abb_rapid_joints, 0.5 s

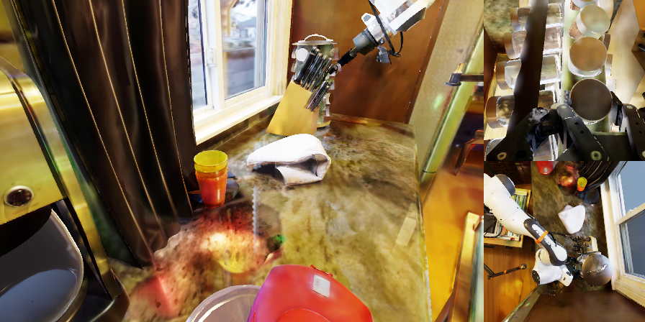R joints -23 19 -18 -98 61 130 -93, 647 -382 241, 69 18 -70, -29 96 -3, 44. Camera 207 594 376, 61 -63 -48, -72 -69 -1
MoveAbsJ [-23.3,19.1,-18.3,-98.1,61.3,129.6,-92.9], vmax, fine, tool0;
g_MoveTo 43.8;

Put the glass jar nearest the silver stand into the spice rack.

MoveAbsJ [-22.3,17.9,-18.2,-99.9,61.4,131.9,-91.9], vmax, fine, tool0;
g_MoveTo 4.0;
